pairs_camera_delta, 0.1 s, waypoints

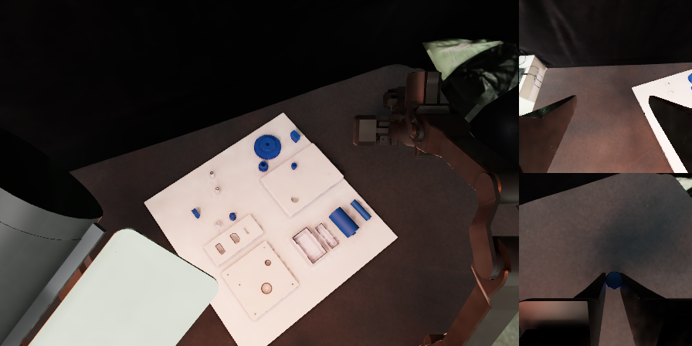R 288 -94 845, 1 -12 99, 100 1 -1, 13. L -301 116 497, -24 -36 90, 95 -29 14, 86. Camera 778, -1 -42 -91

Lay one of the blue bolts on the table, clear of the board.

R: position x=+0 y=+3 z=+7 rotation rx=+0.0 ry=-0.2 rz=+0.1 grip=-5 | L: position x=+0 y=+0 z=+0 rotation rx=+0.0 ry=+0.0 rz=+0.1
